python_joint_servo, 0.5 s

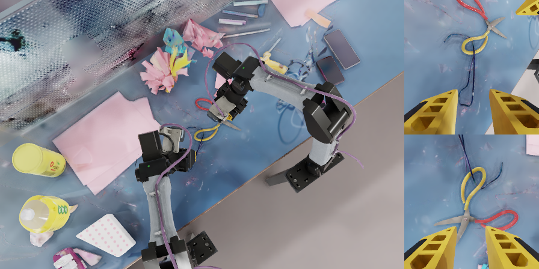R joints 15 109 79 -58 -27 -91, 324 -106 88, -9 45 -89, 96 28 5, 34. L joints -21 91 60 -43 30 13, 276 78 109, 5 -55 -83, -63 -66 41, 36. Camera 116 125 1167, 17 -12 -98, -57 -82 0
right.servo_j([0.263, 1.897, 1.374, -1.009, -0.470, -1.594])
right.gripper.move(0.034)
left.servo_j([-0.361, 1.595, 1.052, -0.748, 0.524, 0.233])
left.gripper.move(0.036)

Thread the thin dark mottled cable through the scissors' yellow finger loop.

right.servo_j([0.235, 1.847, 1.424, -1.136, -0.456, -1.650])
left.servo_j([-0.321, 1.543, 1.113, -0.911, 0.564, 0.312])
